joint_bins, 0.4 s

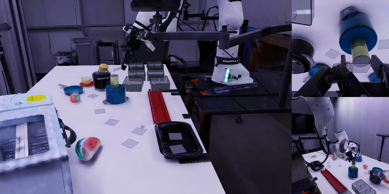R joints -15 12 12 -144 -31 183 25, 561 39 184, 43 5 -90, -7 100 2, 48. Camera 500 1313 534, -4 -92 -38, -100 5 0

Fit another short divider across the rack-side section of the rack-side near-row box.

97 125 162 149 170 32 86 102
